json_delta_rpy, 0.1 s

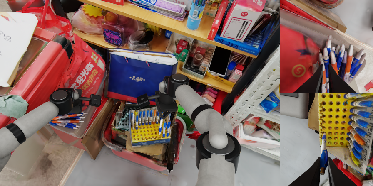R 484 -188 98, -32 4 -95, 94 16 -31, 11. L 519 169 62, 3 4 -100, -100 -4 -3, 9. Camera 101 -82 970, 49 -1 -87, 1 -100 2

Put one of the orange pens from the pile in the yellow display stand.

{"right": {"position": {"x": 0.3, "y": 0.4, "z": 0.4}, "grip": 0.06}, "left": {"position": {"x": -0.5, "y": 0.2, "z": -0.3}, "grip": 0.09}}
